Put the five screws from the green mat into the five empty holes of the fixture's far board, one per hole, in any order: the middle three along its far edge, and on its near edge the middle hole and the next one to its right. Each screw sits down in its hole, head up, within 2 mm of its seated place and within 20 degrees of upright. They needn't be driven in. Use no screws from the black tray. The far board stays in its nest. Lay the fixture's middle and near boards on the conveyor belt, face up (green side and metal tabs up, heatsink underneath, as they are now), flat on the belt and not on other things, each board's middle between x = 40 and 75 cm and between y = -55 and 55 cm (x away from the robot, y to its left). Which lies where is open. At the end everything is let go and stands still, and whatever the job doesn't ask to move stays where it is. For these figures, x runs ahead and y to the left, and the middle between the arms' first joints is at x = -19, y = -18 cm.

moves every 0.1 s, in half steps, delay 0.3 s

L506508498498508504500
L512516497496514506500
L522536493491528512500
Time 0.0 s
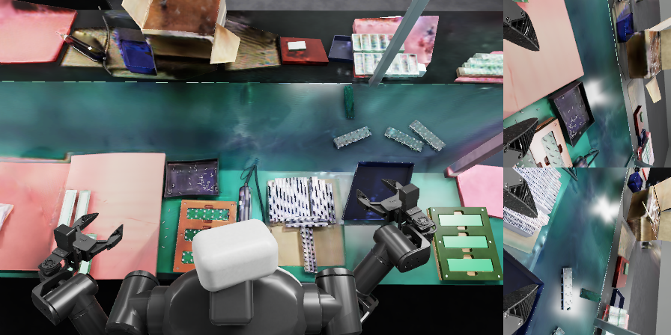C570 R597777336468556576592501538093e563772234 L380777306533556576592500460092e411760196

L533550492487538515500e441460479
L543566488483550519500e423452484
L551576485481560525500
L553578485481560525500
L555576485481560525500
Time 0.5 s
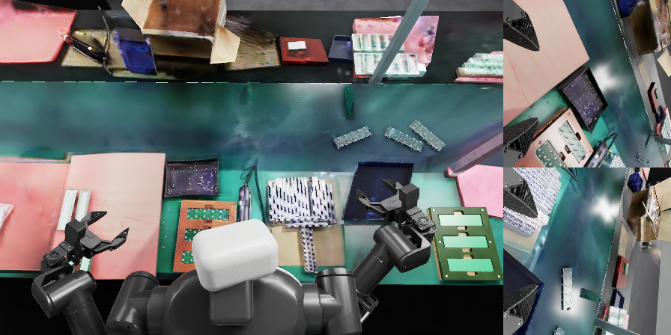C570 R597777336468556576592501538093e563772234 L385784306543564563579506439092e402755195

L553578483481562525500
L553576483481562525500
L545566486483554521500
L541554490485548519500
L528540494489532513500
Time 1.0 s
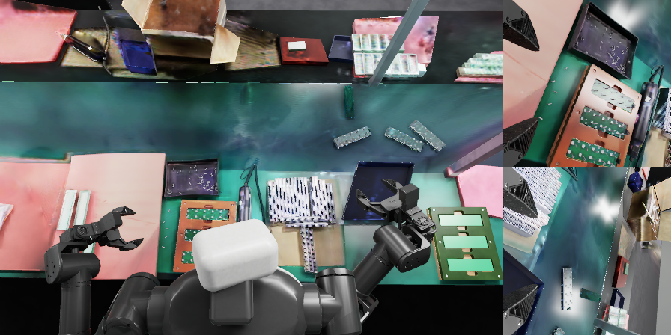C570 R597777336468556576592501538093e563772234 L398803302550583524534507406092e383746201

L520526495494522508500
L508514498496510504500
L502504500
hold
hold
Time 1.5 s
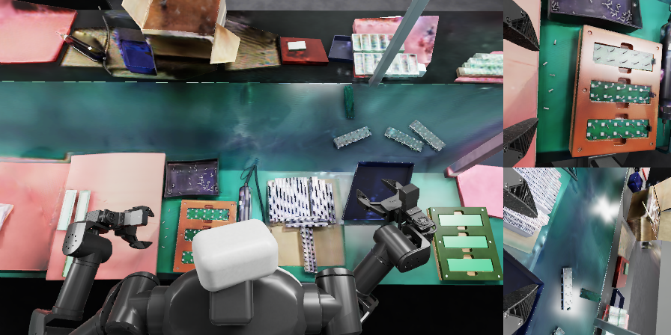C570 R597777336468556576592501538093e563772234 L406813300543590501502500400092e373742214

hold
L510502499500502498460
L522502497500502496460
L548502495501502490463
L570502494501504484480
L593504491501506480494
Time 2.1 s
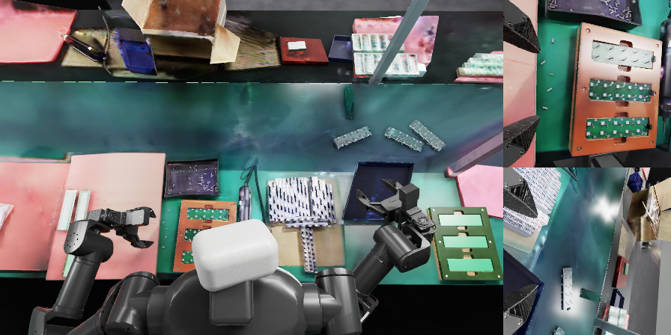C570 R597777336468556576592501538093e563772234 L407814300543590500501500400079e373742215

L605506490501506478500
L607506488499504480500
L599506491499504484500
L588508497501504488500
L580510498500502492500
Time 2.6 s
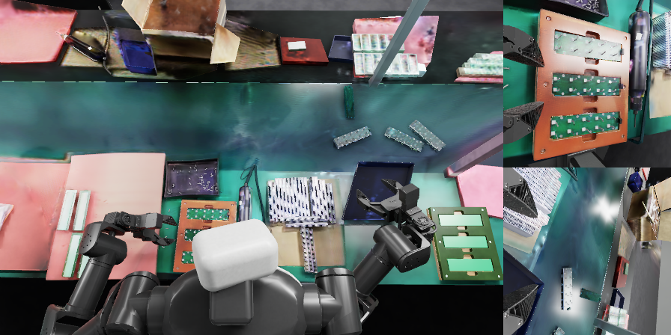C570 R597777336468556576592501538093e563772234 L427815298556583498498500400050e377747215

L566508500
L556504501
L540502502
L528500502
L514500503
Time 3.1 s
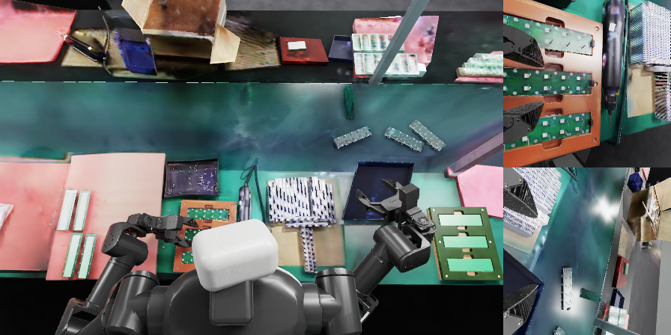C570 R597777336468556576592501538093e563772234 L446818297561579497496499400050e382753217

L506498502
L504498502
L502498502
L502498502
L502498502
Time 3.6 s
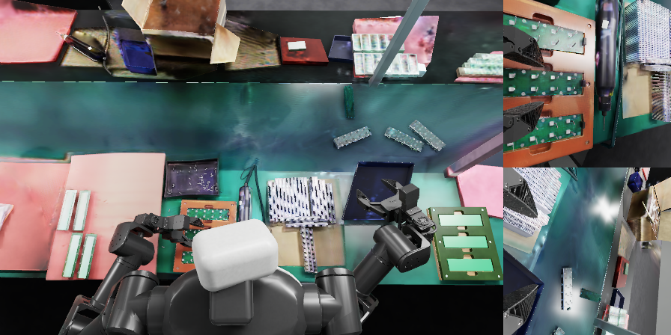C570 R597777336468556576592501538093e563772234 L450819297561579497496499400050e384755218

L502498502
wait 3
L502504500
L506510500
L508522498
L510530499
L510534497
L510536497
L508530496
L506522498
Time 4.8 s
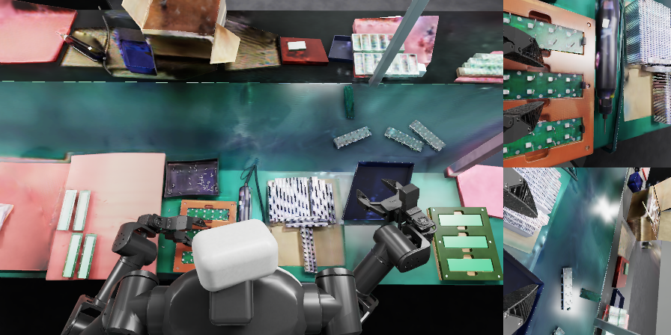C570 R597777336468556576592501538093e563772234 L452823297562579498496500400050e385756218

L502516498
L500512498
L498508498500498502478
L496508500500498502478
L498506498500498500484
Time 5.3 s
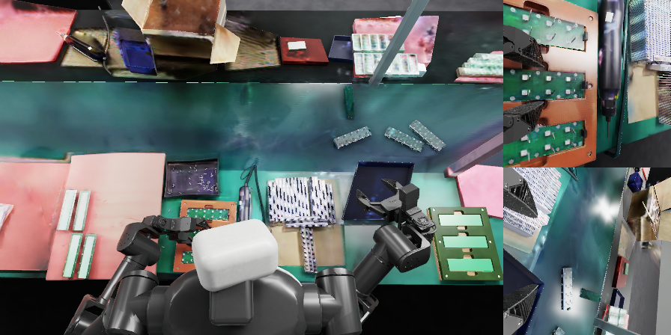C570 R597777336468556576592501538093e563772234 L454828297562578497495500400050e387758219

L498506500500498500485
L498506500498500502485
L496506500498500502485
L496506500
L496506500
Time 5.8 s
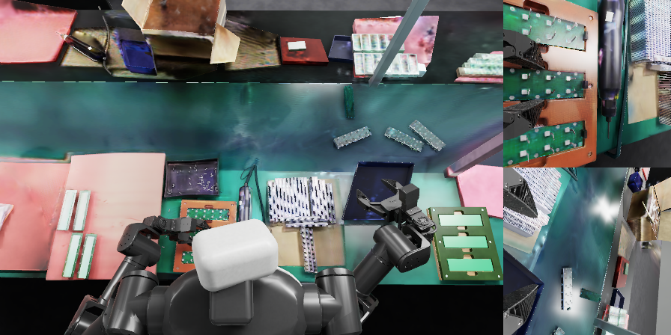C570 R597777336468556576592501538093e563772234 L454828297562579498496500400044e387758219

L496506500
L496506500
L496506500
L496506500
L496506500
L496506500
L496506500
L496506500
L496506500
L496506500
L496506500
L496500500
L496496500
L498484500
L498470502
L499456514502494500490
L499446524502490500490
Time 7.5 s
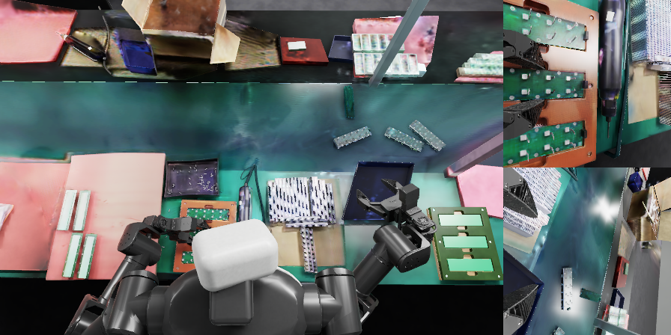C570 R597777336468556576592501538093e563772234 L454827297561579497496499400044e387758219

L499442558504480498490
L500446578502474498490
L498458606502464498490
L499464626502456498490
L501474634502452498490
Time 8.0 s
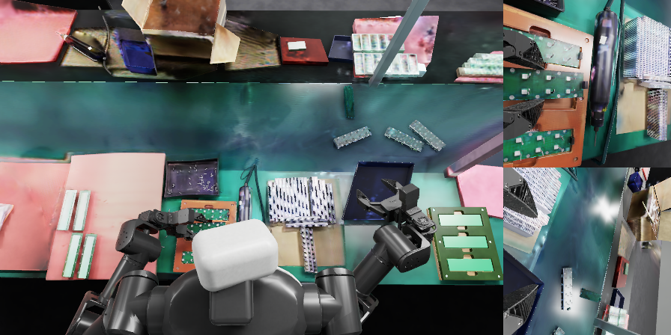C570 R597777336468556576592501538093e563772234 L453817304561579504507499400044e389760222

L500478640502452498490
L502486640502452498490
L502490642502452500490
L502500638500456498490
L502506638500458498490
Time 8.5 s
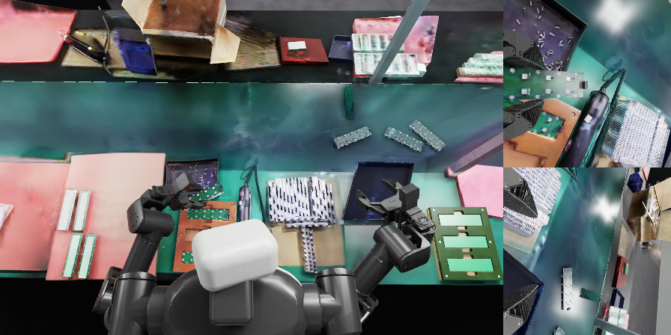C570 R597777336468556576592501538093e563772234 L451811338553579530549500413044e401768239

L498516636500456498490
L503516634500458498490
L501518624498460496490e567464592
L500514616500462496490e555454589
L495518598500472498490
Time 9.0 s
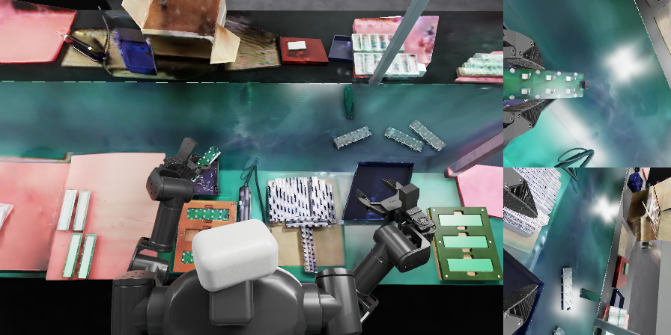C570 R597777336468556576592501538093e563772234 L449814374535579550580501440044e421768264

L503524584498478498490
L498536566498484498490
L495540558500492500490
L496548538
L499544526
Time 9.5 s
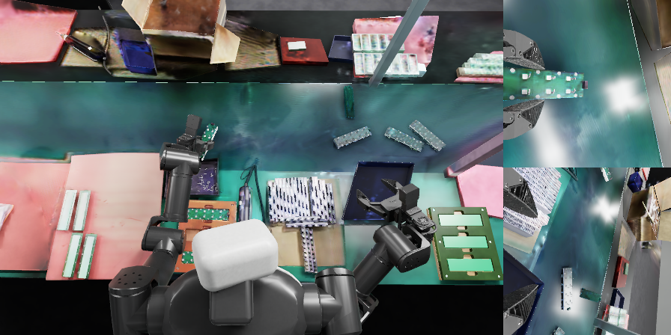C570 R597777336468556576592501538093e563772234 L448820400521579558594500465044e433757284

L499534514
L500522506
L502512502e483488511
L502506502e482492507
L490502503500502504515
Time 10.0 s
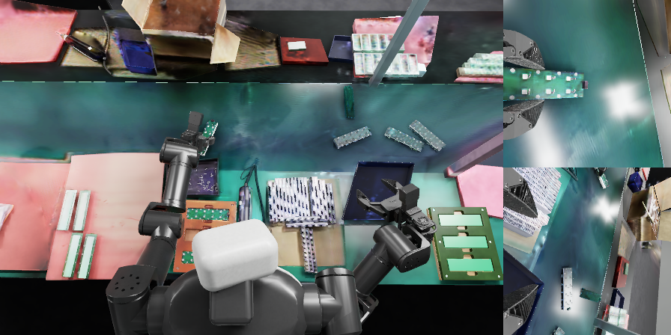C570 R597777336468556576592501538093e563772234 L447831408519579558595501468044e433748293

L496502500500500500514
L498500500500500500512
L498502498500500500505
L496504498
L496504498
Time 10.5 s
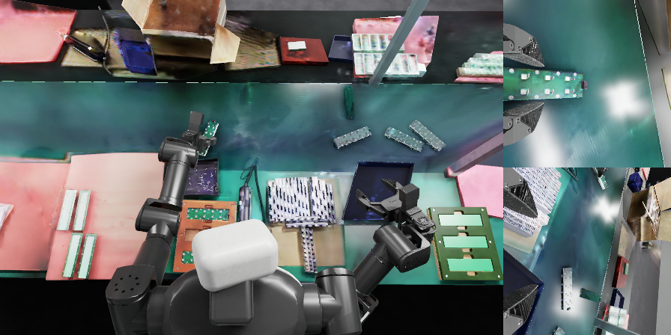C570 R597777336468556576592501538093e563772234 L448831409520579558595500467054e431746295

L498504496
L500504496
hold
hold
hold
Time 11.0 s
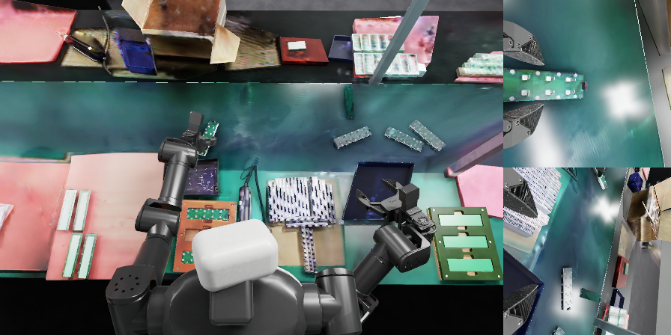C570 R597777336468556576592501538093e563772234 L447832408520579558595500467057e430746294

hold
L500490498
L498480496
L497462488
L497450478
L500440464e458536460
L501436450e452536457
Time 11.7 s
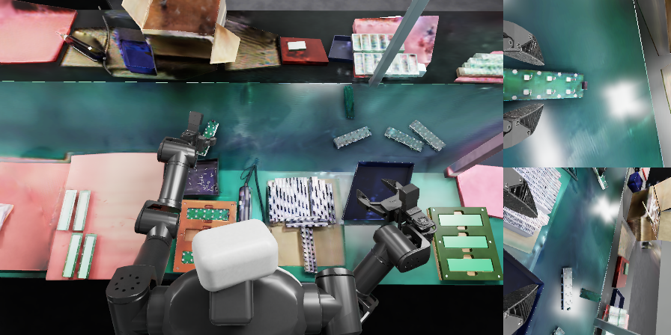C570 R597777336468556576592501538093e563772234 L447829407520579558595500468057e429749292

L494442430502504504500
L503448416502506500500
L498462398502512500493
L490470387502520500493
L481484373500530500495
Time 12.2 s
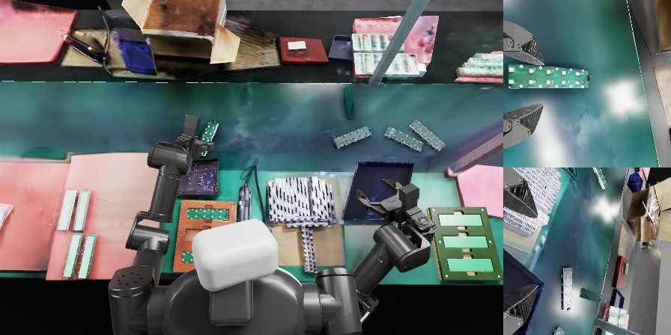C570 R597777336468556576592501538093e563772234 L447815393521579557594500466057e419758281

L475494364502536502500
L470504360502538504500
L472506356500540502500
L468504358500540504500
L466506356500540504500
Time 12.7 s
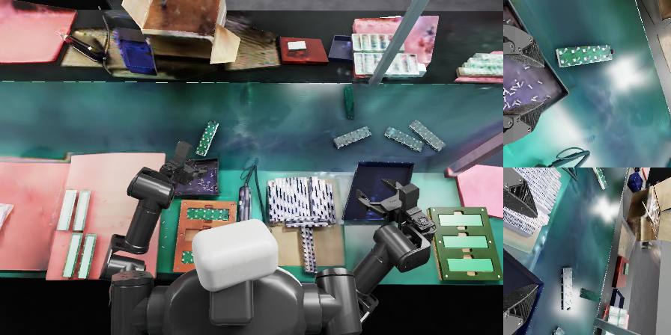C570 R597777336468556576592501538093e563772234 L446809362536578551583499444051e399762258

L468506356500542502500
L468508356498540504500
L476510360498540504500
L485510365498542502500
L499516372498542504500
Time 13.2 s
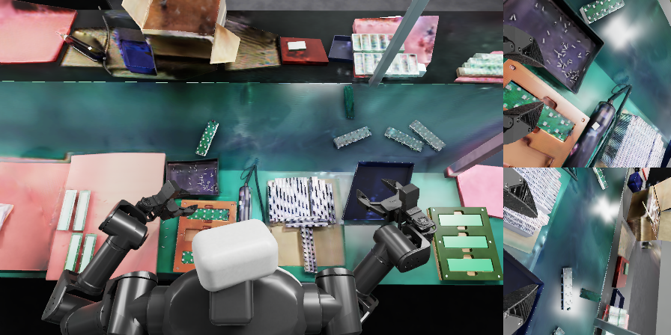C570 R597777336468556576592501538093e563772234 L440809325552578534555500416051e374747231

L513518377498544504500
L532522388498542500500
L540526398498540500500
L539528416498532500500
L532526434498522500500
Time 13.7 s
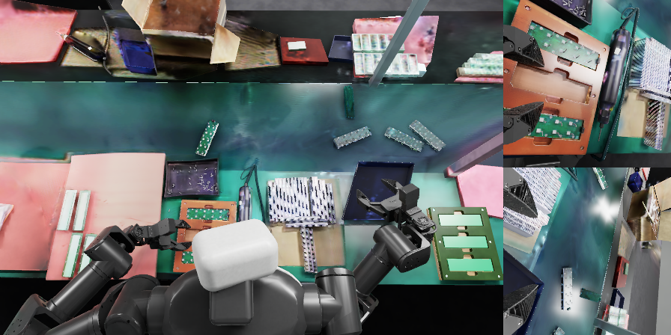C570 R597777336468556576592501538093e563772234 L441812293561579512518501402051e364728216

L522520459500512500500
L513514481
L506508494
hold
L498500506
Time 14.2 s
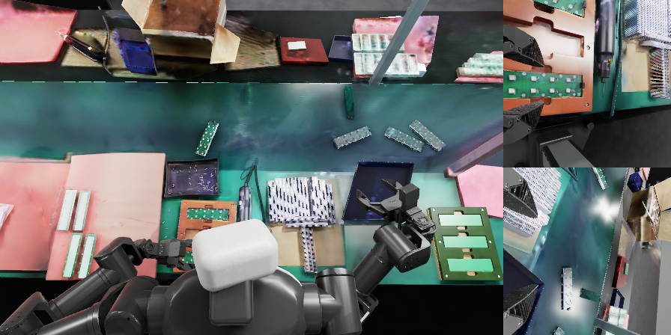C570 R597777336468556576592501538093e563772234 L449818276562579498497500400051e362725218

L498500506
L498500506
L498500504
L498500504
hold
hold
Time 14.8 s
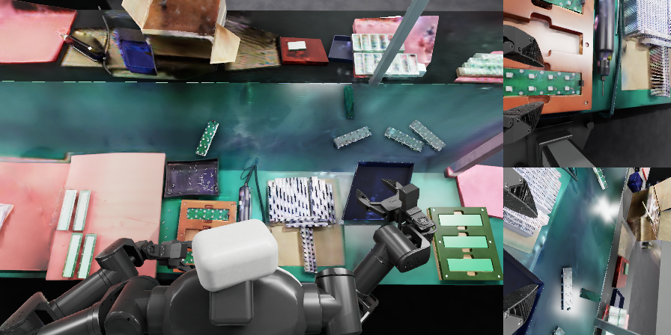C570 R597777336468556576592501538093e563772234 L450818275562579498496500400051e362725218

hold
L502506500
L504512500
L508522498
L512528499
L514532499
L514532499
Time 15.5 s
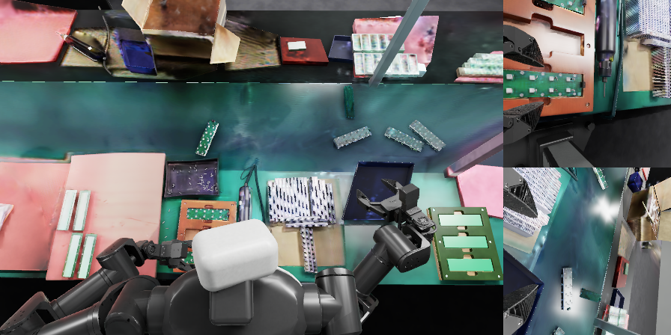C570 R597777336468556576592501538093e563772234 L450820276562579498497501400051e363726218

L512526497
L510520497
L506512496
L502510498
L498506502500500502477
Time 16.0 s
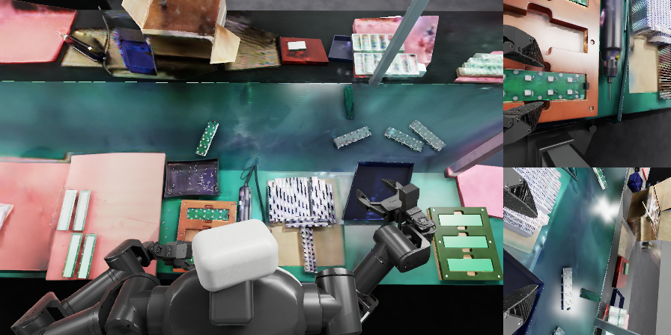C570 R597777336468556576592501538093e563772234 L453827276562579498497501400051e365732219

L496506502500500502477
L496504502500500502484
L498502500500498500485
L496502500500498500485
L496504500500500502485
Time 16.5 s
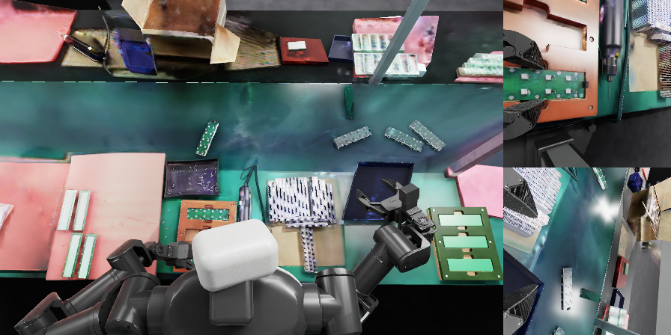C570 R597777336468556576592501538093e563772234 L454828276562579498496500400044e366734219

L498504500
hold
L496502500
L496502500
L496502500
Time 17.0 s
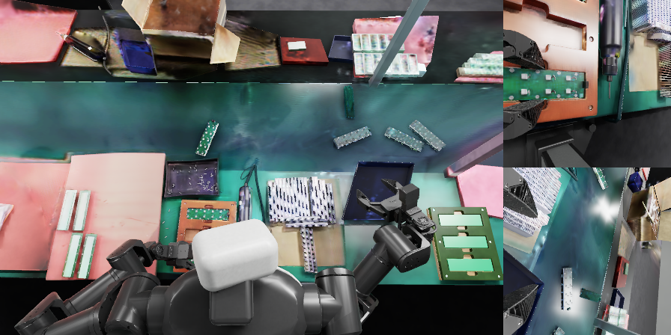C570 R597777336468556576592501538093e563772234 L454828276562579498496500400044e366734219

L496502500
L496502500
L496502500
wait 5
L498498500
L498492500
L498480502
L502468502
L499452514500496498490
L498442528500492498490
L491444560502482500490
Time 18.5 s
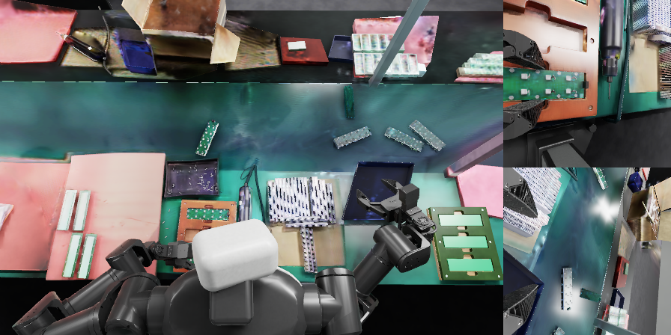C570 R597777336468556576592501538093e563772234 L453826276561579498497500400044e365733219

L492444576502476498490
L486454605504468496490
L485462627504462496490e533564514
L480472639502458498490e542578530
L484474641504456496490
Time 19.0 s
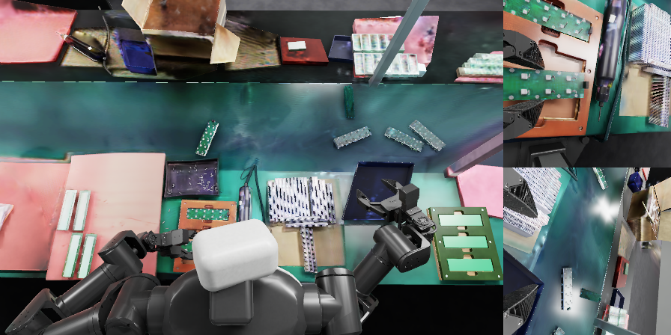C570 R597777336468556576592501538093e563772234 L449815289560580507514499401044e365732220

L484476645504456496490
L484478643502458496490
L484484645504460496490
L486490643504460496490
L484500641502460496490
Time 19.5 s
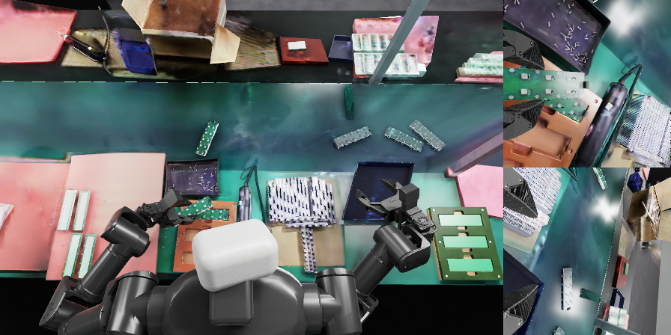C570 R597777336468556576592501538093e563772234 L441812323551580531552499415044e376750230

L486504643504462496490
L484508643502462496490
L484510641502462496490
L484508641502464498490
L486510635502464496490
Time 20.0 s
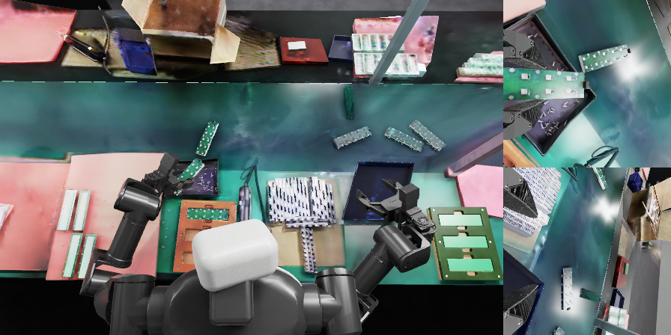C570 R597777336468556576592501538093e563772234 L433813359535580549581501441044e393761253

L489514626502470496490
L490522612502476496490
L491530592502484498490
L494538574500492496490
L495540550
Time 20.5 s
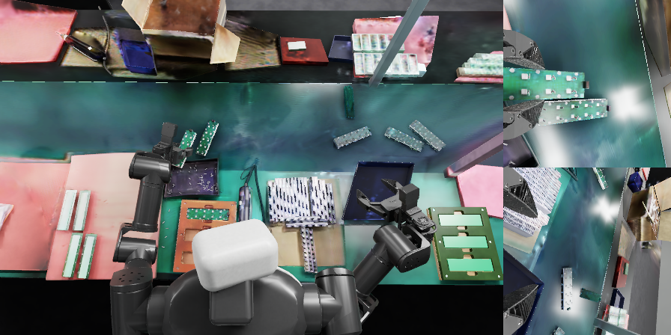C570 R597777336468556576592501538093e563772234 L426819392517579558595501470044e412759277

L498538534
L505528522
L505516514
L505506510
L508502506
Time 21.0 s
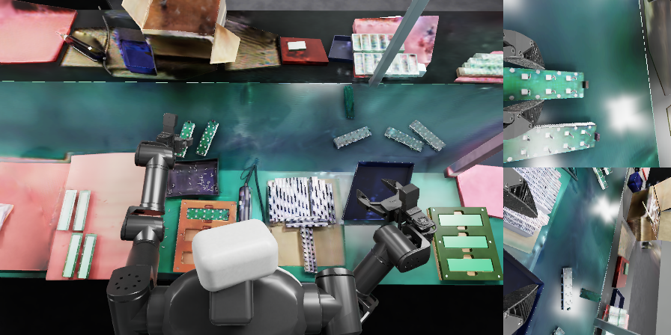C570 R597777336468556576592501538093e563772234 L423830406515580559597500476044e419749290

L508500502502500500514e490498499
L506500502502500500514e490500497
L500498502502502502512
L502498502502502500505
L504498502
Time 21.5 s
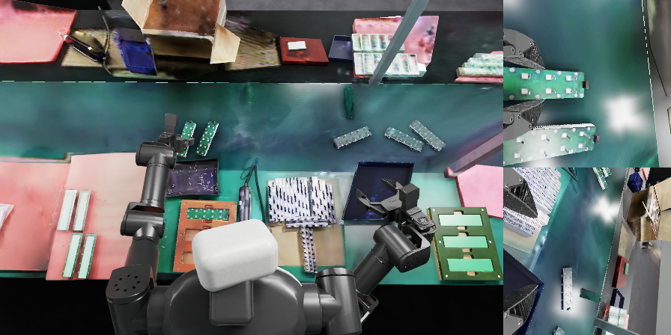C570 R597777336468556576592501538093e563772234 L424832407515579559597500477049e419747293

L504498502
hold
hold
hold
hold
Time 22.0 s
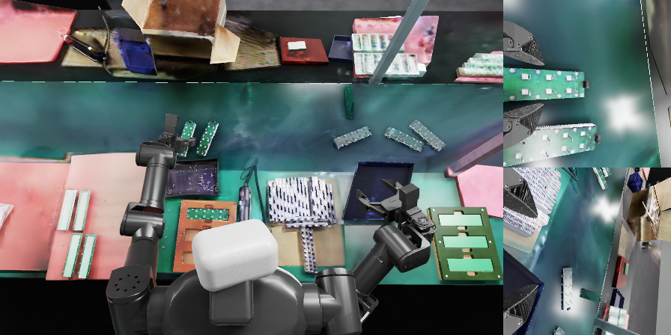C570 R597777336468556576592501538093e563772234 L424832407515579560597500476057e419747292

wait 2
L498488498
L498478494
L497460486
L497446476
L498434460
L499430444
L500440430500498500500e465534442
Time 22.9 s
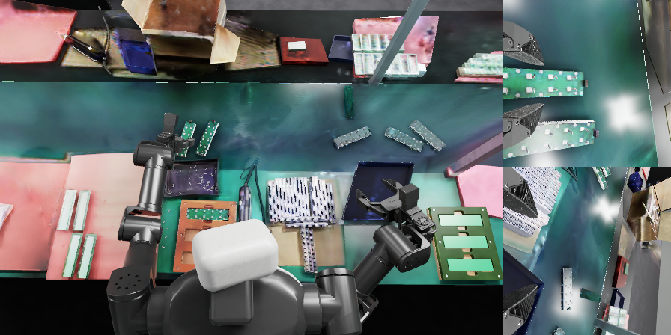C570 R597777336468556576592501538093e563772234 L424827405515579559597500476057e416751288

L500448426e473532444
L496460434498494500460
L497470442496488500460
L500482456494484498466
L502492466494482498484
